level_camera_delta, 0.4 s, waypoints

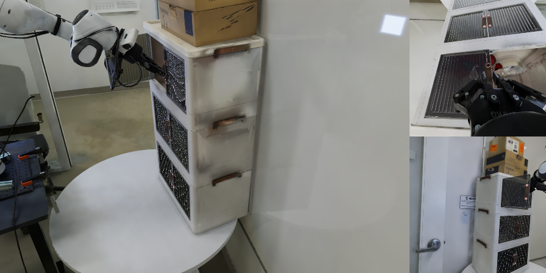R -162 440 1182, 72 65 25, -32 -2 95, 24. Camera 1125, 0 52 85, 100 0 0

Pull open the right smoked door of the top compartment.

R469498475500501500477
